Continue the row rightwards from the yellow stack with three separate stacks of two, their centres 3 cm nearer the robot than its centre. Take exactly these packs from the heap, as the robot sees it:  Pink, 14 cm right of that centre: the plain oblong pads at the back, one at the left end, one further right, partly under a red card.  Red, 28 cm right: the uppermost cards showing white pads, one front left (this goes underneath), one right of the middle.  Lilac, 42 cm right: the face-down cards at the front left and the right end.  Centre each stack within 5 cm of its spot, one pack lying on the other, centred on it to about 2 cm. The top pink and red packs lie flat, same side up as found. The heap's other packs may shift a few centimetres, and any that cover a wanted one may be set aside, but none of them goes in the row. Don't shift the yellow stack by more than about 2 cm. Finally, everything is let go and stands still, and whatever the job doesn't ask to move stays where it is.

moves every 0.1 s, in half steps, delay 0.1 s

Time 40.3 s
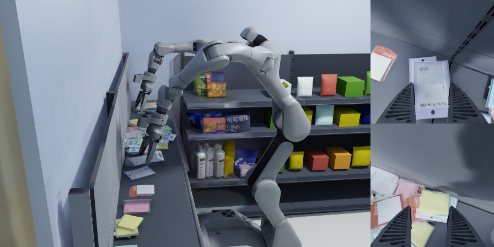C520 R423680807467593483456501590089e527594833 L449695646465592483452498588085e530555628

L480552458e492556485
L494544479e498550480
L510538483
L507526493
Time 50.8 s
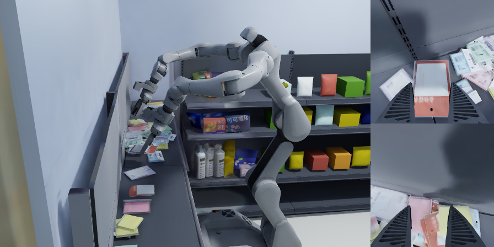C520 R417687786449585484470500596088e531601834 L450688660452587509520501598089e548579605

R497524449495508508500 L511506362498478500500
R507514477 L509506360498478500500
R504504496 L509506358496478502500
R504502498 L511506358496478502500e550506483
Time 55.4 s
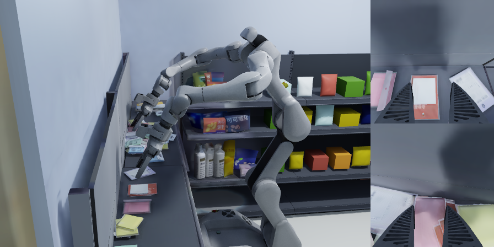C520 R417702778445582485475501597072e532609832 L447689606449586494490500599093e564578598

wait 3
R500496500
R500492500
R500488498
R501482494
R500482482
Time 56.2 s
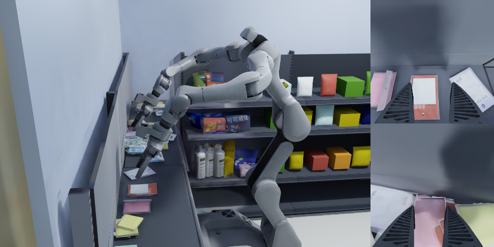C520 R417702778445582485475501597072e532609832 L447689606449586494490500599093e564578598

R501484470
R502486460
R503484454
R504470462
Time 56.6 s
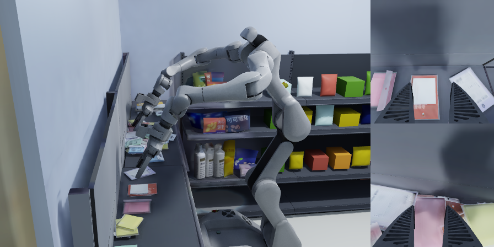C520 R419701773445583486476500597072e531609831 L447689606449586494490500599093e564578598

R507458471e500502500
R508448483e504498504
R523464492
R515478496
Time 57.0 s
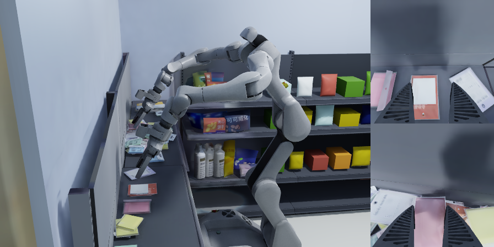C520 R421693768445582485476501597072e531609831 L447689606449586494490500599093e564578598

R500484498
R496490500
R496490500
R496490498
R494490497
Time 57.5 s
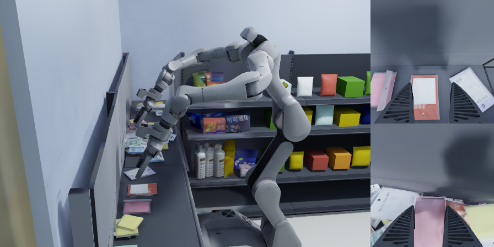C520 R422692768445582485475501597072e531608832 L447689606449586494490500599093e564578598

R496494500
hold
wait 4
R503484476
R505468452
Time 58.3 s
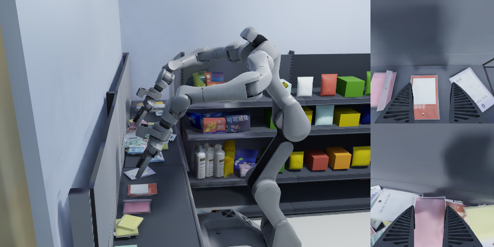C520 R422691767445582485476501597072e530608831 L447689606449586494490500599093e564578598

R507474418
R509488402502500500500
R508496386
R511502382500500500500
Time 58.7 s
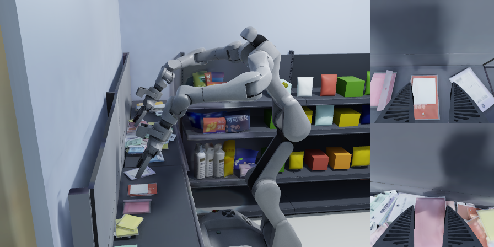C520 R423686753445582487477500597072e524609825 L447689606449586494490500599093e564578598

R512508385
R515510383500502498500
R515512383
R515512383500502498500
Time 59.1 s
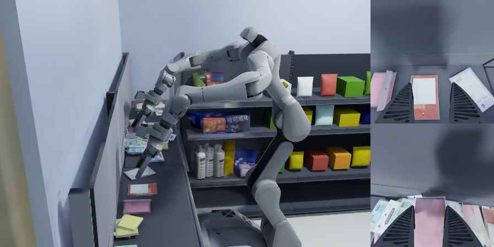C520 R426688730445583488478500598072e516612810 L447689606449586494490500599093e564578598

R502494384e448440418
R493478383499504506500
R497482381
R505494382
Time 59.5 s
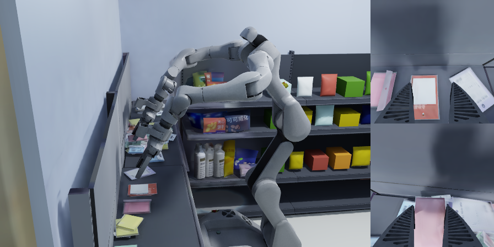C520 R428689708446583489480500598072e507605793 L447689606449586494490500599093e564578598

R508502386500502500500
R510504386e501490383
R510512392502502502500e510496384
R509516394
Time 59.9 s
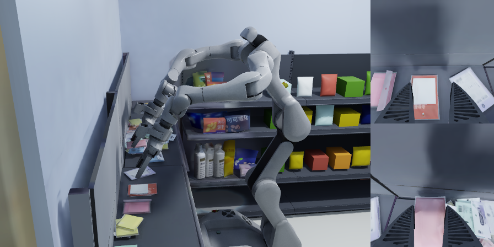C520 R429690686446584490482500598072e506603772 L447689606449586494490500599093e564578598

R509530418
R514550443
R514564465
R511568475e534530449
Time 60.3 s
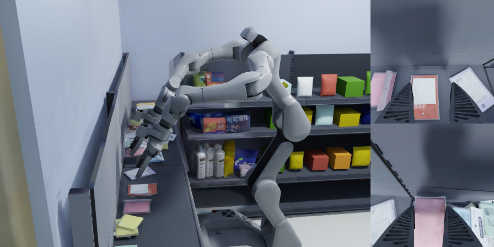C520 R430697671445583490482500598072e511606755 L447689606449586494490500599093e564578598

R509550489e522518466
R507524493
R504520498
R502522502
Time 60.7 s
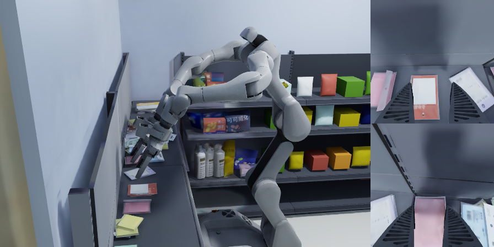C520 R431703669445583490482500598072e514609750 L447689606449586494490500599093e564578598

R502514502502500500516
R502508502502500500516
R504508502502500500511
R504508504
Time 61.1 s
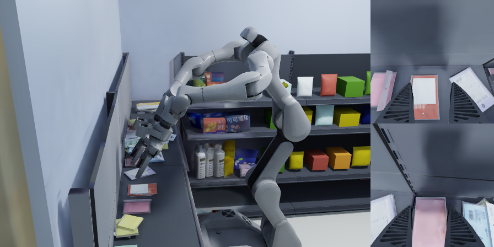C520 R431704668445583490482500598085e515610749 L447689606449586494490500599093e564578598

R502508504
R502508504
R502506504
hold
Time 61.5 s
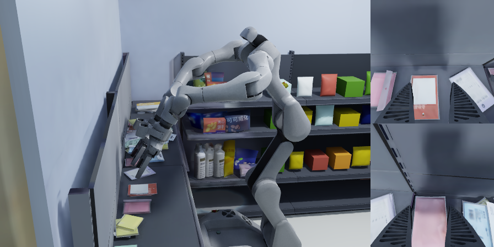C520 R431705669445583490482500598086e516611749 L447689606449586494490500599093e564578598

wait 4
R500490500
R500480500
R499444512
R497414524
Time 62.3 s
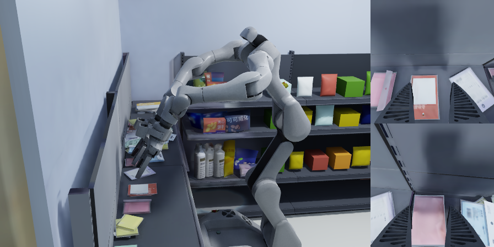C520 R432703670445583491482498598086e514609752 L447689606449586494490500599093e564578598

R493414568498500500500
R495428606498498500500
R496446630498496500500e462424651 L491504549500498500500
R498458635496496500500e480426649 L483508601500496502500
